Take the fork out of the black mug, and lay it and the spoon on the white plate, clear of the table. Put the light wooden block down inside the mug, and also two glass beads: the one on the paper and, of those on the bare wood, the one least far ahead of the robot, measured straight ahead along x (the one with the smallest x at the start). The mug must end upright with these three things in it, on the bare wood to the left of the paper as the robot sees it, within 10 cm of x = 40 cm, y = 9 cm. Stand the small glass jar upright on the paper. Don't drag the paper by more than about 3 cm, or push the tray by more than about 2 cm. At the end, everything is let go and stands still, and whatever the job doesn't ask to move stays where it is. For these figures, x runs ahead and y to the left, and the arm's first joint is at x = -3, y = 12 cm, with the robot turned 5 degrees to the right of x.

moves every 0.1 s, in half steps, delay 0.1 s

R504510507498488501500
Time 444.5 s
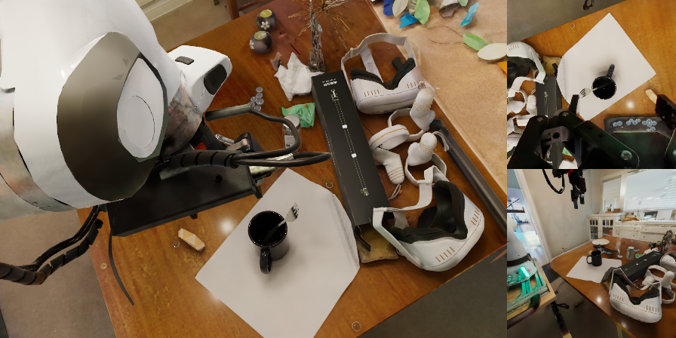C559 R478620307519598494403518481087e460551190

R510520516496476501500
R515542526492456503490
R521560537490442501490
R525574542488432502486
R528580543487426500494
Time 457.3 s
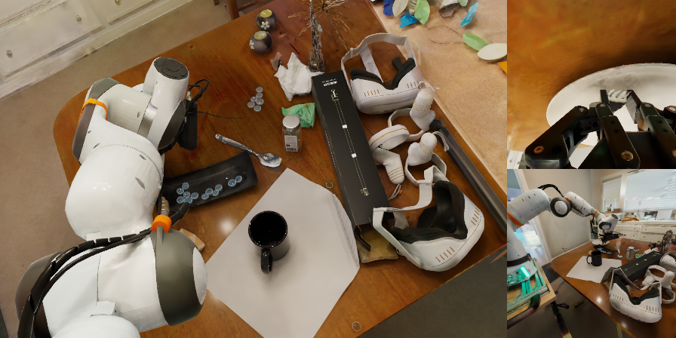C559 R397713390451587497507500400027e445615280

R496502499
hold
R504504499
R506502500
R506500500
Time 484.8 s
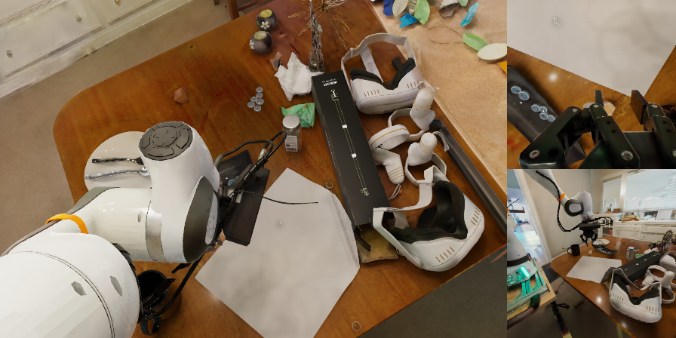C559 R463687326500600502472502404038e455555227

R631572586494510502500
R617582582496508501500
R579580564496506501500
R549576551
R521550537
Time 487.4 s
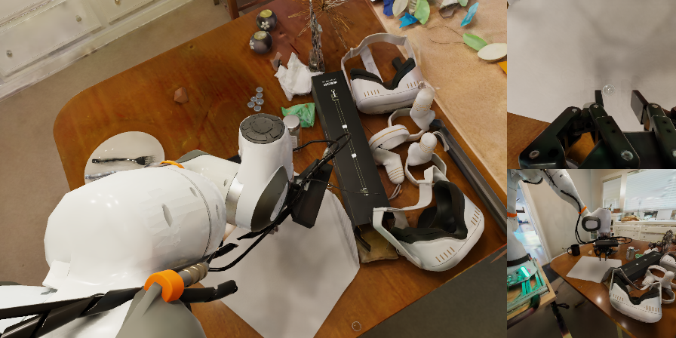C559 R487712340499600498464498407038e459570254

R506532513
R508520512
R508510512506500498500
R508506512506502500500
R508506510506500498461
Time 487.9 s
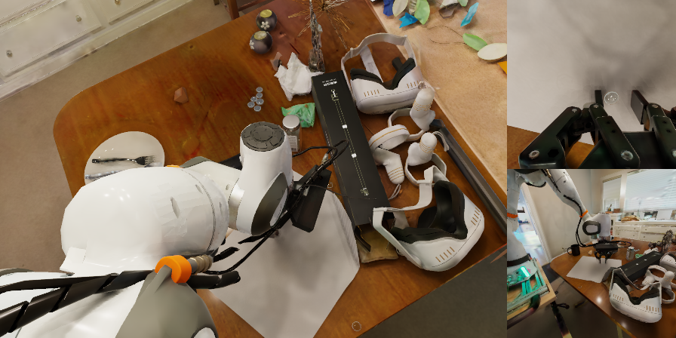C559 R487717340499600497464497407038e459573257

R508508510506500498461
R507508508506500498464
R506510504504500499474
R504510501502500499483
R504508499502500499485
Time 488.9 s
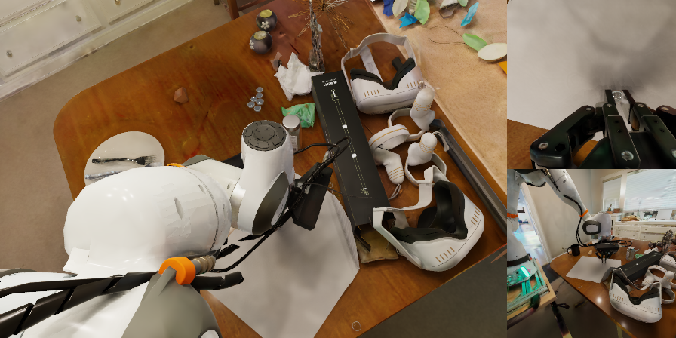C559 R488713343499600501464500407015e460573256

R502432487
R500458483
R501476478
R500484477495502498490
R500486477495502498490
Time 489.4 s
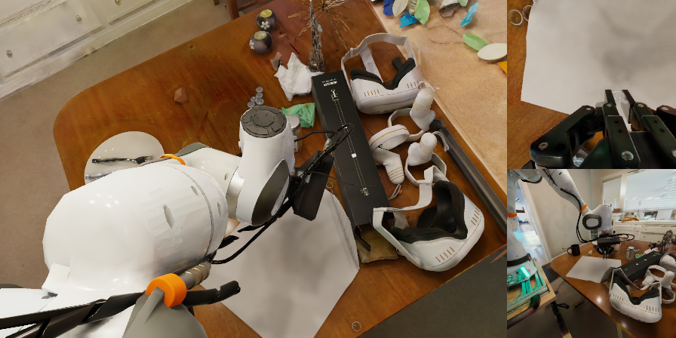C559 R488707343499600502465501406015e460569253

R500484481
R497486486
R495488491
R494494496
R496500499
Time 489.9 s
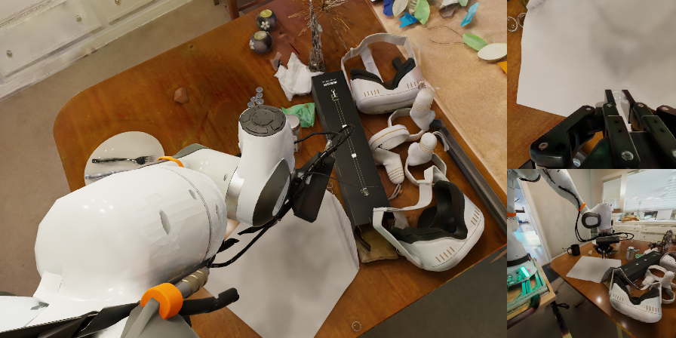C559 R488705341500600500464500407015e460568251

hold
R501504504
R503504503
R503504503
R503504503
R501504504
R501504504
R501504504
R501504504
R501504504
R501502504
R502502506
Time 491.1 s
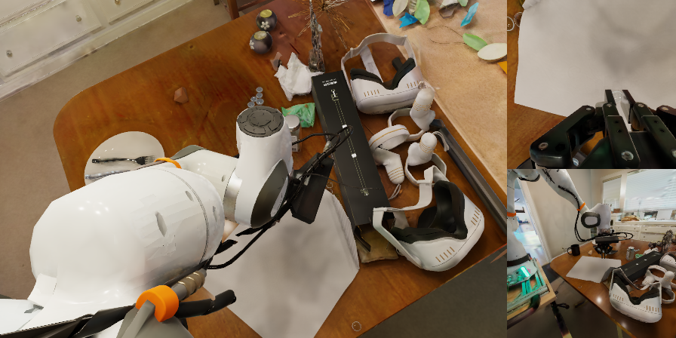C559 R488705340500600500463499407015e459567250

R502500506
R502500506
R497476503
R491452499502502499490
R458426476500506500490
R426404451500510500490
R390400420499514503490
R366404394499514503490
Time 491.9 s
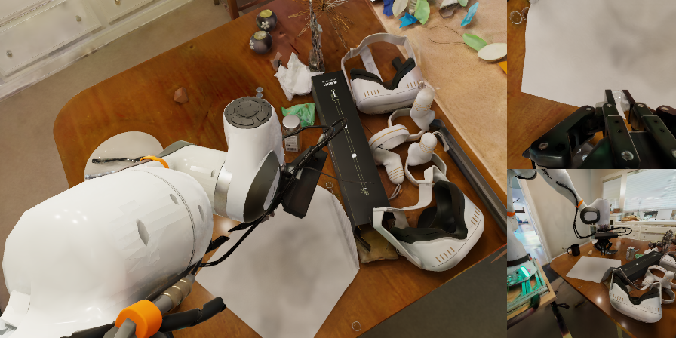C559 R481696340501600501461501408015e458563244

R356416376497516503490
R354426366497516503490
R354436364499516503490
R356442365499516503490
R357454367499516503490
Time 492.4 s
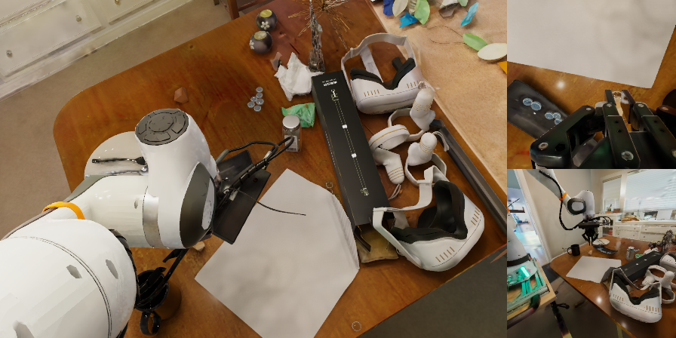C559 R454684324501600500453501412015e454554224

R360462369498516501490
R363486372498516501490
R368510374500518500490
R403556398500516500490
R436594425502514499490
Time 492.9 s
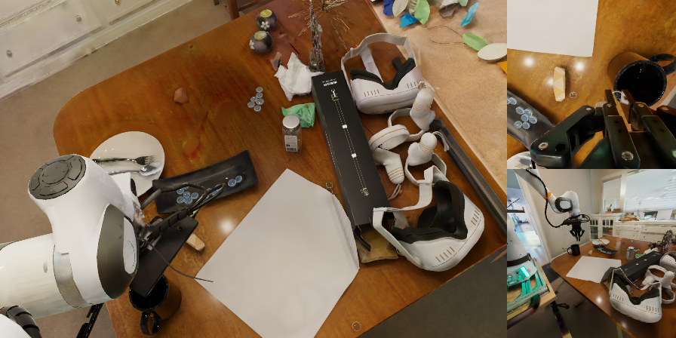C559 R426682304500600500445500417015e453551211

R472606455500510500490
R493606475500508500490
R501588489
R501570496
R499550498
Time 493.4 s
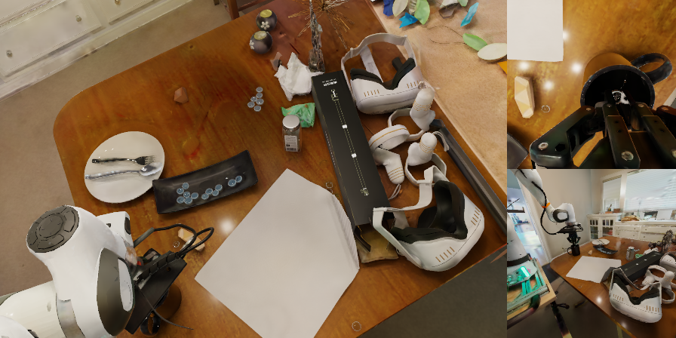C559 R423699299500600500442500419015e449552218

R499536498
R499520498
R499510498
R499504498
hold
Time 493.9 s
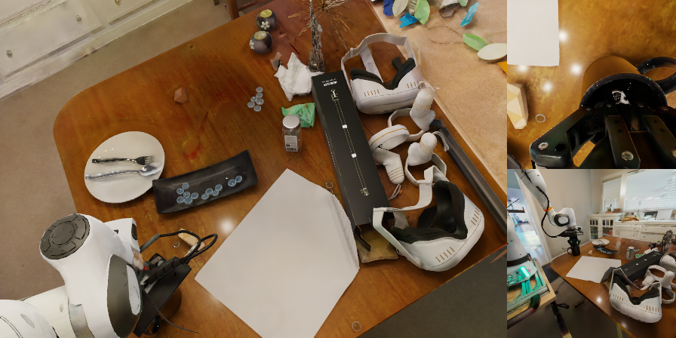C559 R423704299500600500442500419015e448554223

hold
hold
R501502496
R501502496
R501500496500500500514
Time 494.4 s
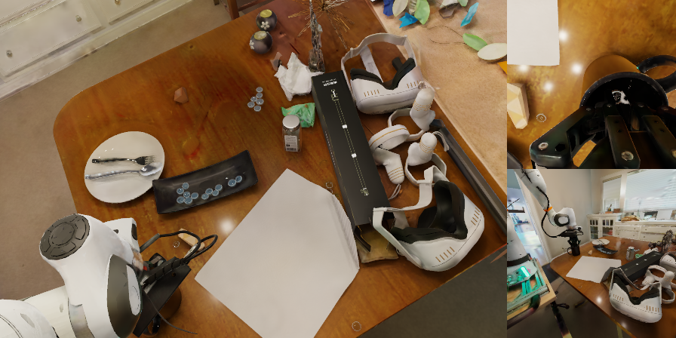C559 R422704299500600500441500419015e448554223

R501500497500500500510
R503498497500500500510
R503500497
R502474495
R503448497
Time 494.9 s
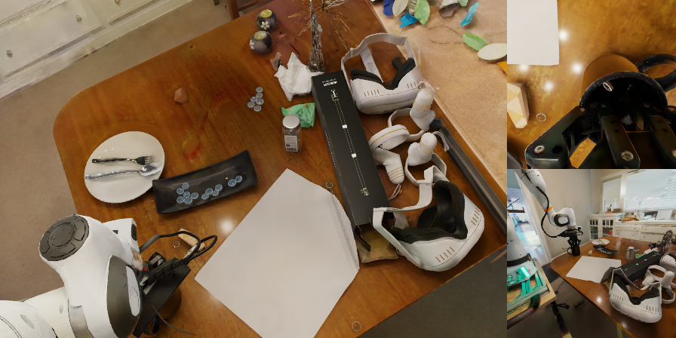C559 R422704299500600501441501419025e448553222

R514406493
R526368491
R575372485
R622392479
R663434469498496501506
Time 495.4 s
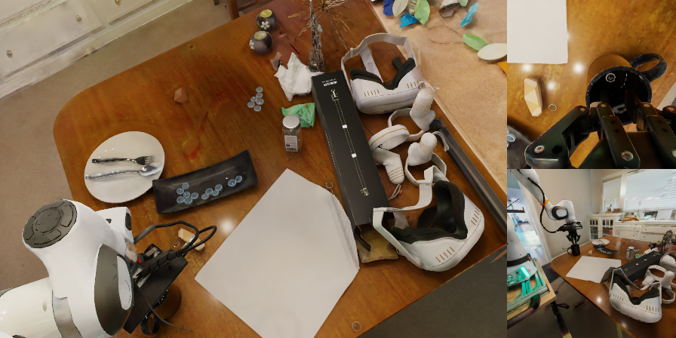C559 R427690299500600501439501420025e452551211

R683468460498494501506
R684492456498494501507
R677504456498492501500
R670510460498492501505
R668512465498492501500
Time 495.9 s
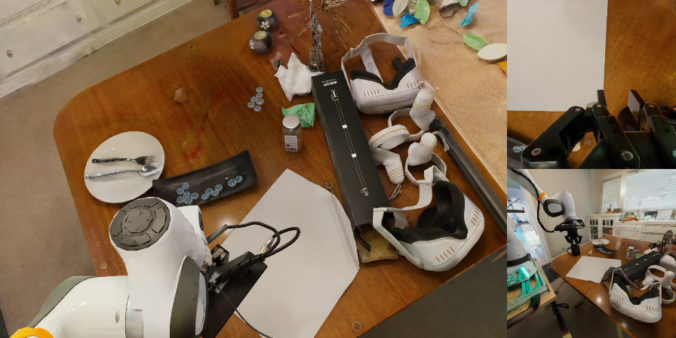C559 R460686294500600500438500421033e459550198

R667512470501492502500
R670516473501492502500
R674522476500492500500
R677528479499492498500
R681536484499492498500
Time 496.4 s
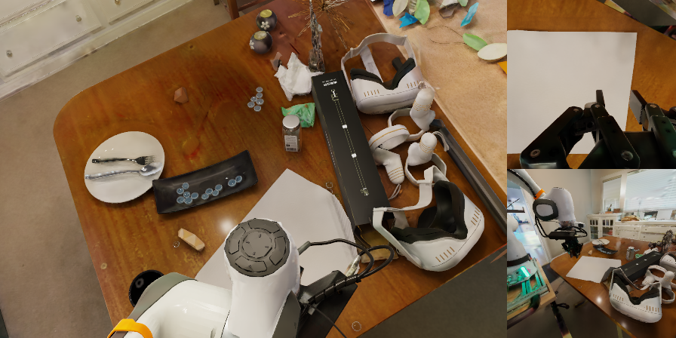C559 R494690286499600501439500421036e464551200

R682542488499494498500
R664556492497494499500
R649566495497494497500
R611570502496492495500
R578568507494492496500
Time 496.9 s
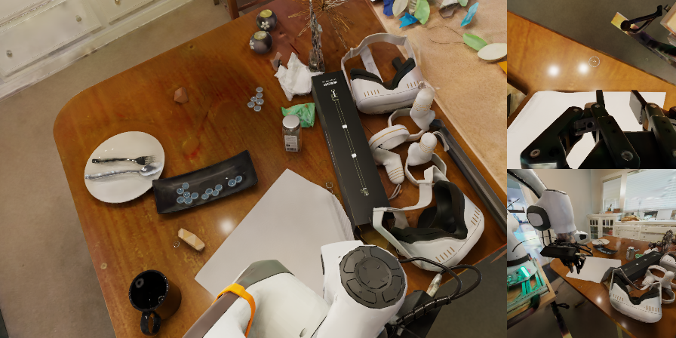C559 R519698282498600502438500421036e467552213

R550548510494492496500
R532526512497494497500
R522508516499494498500
R516498516502494499500
R512494517504494501500
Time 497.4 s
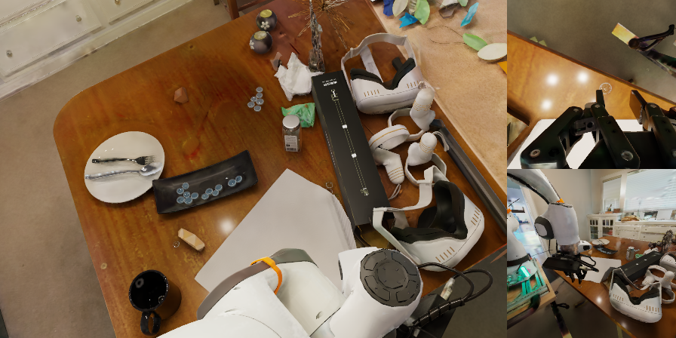C559 R525706281500600498439499421036e468556227

R512492515504494501500
R510494511
R506498506
hold
hold
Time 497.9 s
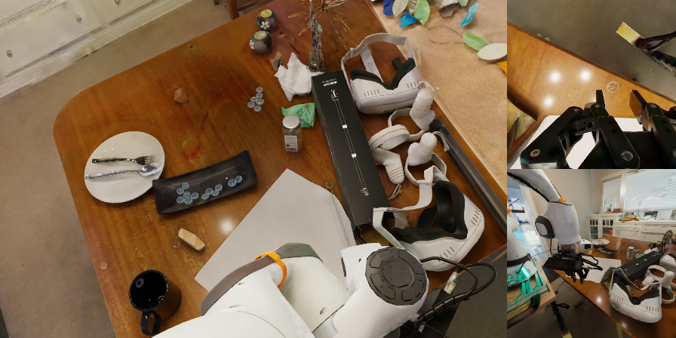C559 R527705283500600501441501419036e468556227

hold
hold
hold
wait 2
R496516501
R492536503
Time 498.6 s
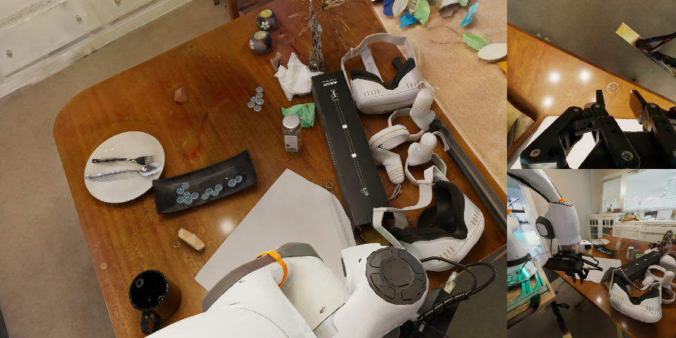C559 R526705283500600501441500419036e468557229

R492554503
R500566500
R506560500
R512550498
R513532500
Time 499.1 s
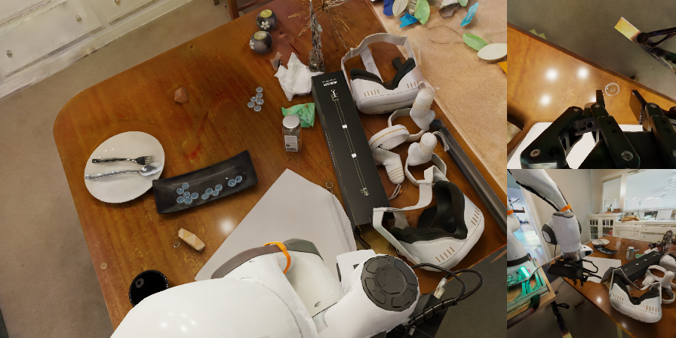C559 R524715283498600500441499419036e468560236

R513520502
R511510502
R510504503
R509504501501500496464
R509504501501500496464
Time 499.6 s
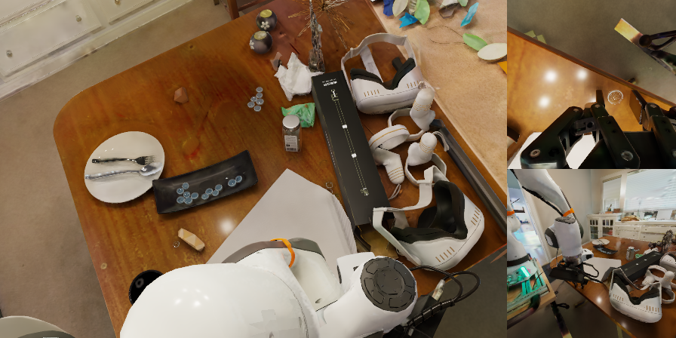C559 R525717284498600500441499419034e469562240

R508504499499500496466
R505506496499500498476
R502506495497500499485
R502506495497500499485
R502486495497500499485
R502468495
R502436495
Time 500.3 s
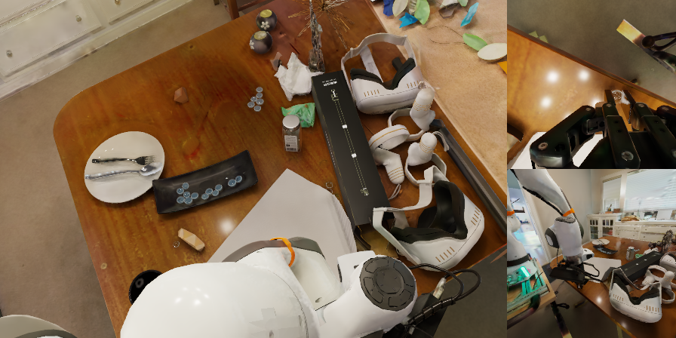C559 R526717284499600500442500419015e469561239

R496408499
R484416501
R477436500504506505490
R472462493502506506490
R473482488499504504490
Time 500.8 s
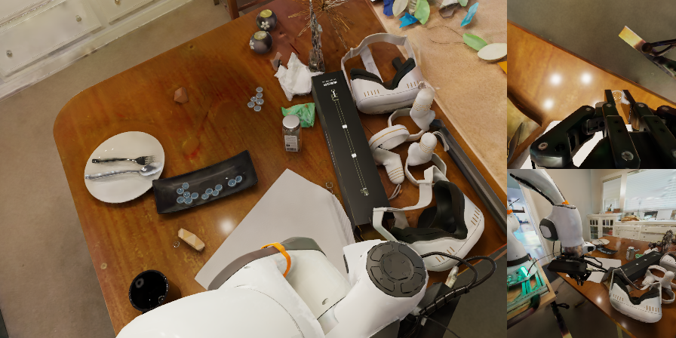C559 R529706285502600501442501418015e468557232

R473490488
R475492490
R480490492
R486490496
R495492498
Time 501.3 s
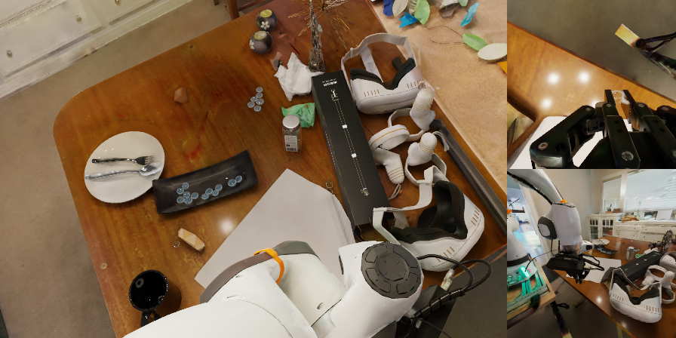C559 R526706284500600499441500419015e468556229

R499494498
hold
hold
hold
R503504501
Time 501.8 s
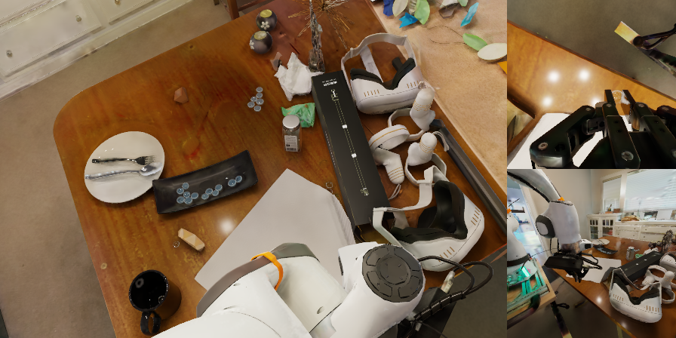C559 R525705283500600500441500419015e468556227

R503504501
R503504501
R503504501
R503504501
R503504501
R503504501
R503502501
R501502504
R501500504
R503500503
R503500503
R505498502
R493480504
R481460507
R438442511
